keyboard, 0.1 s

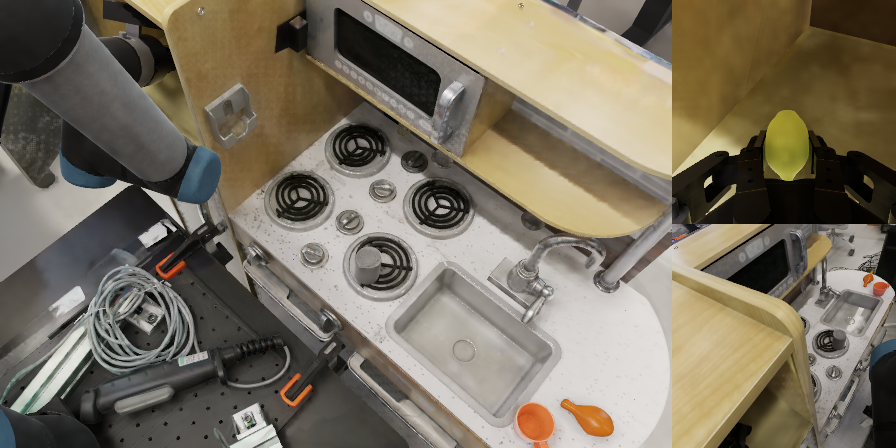R -267 694 731, 19 62 76, 97 1 -25, 33. Camera 921, 0 87 50, 100 0 0

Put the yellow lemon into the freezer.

> d1 f5 w3 x32
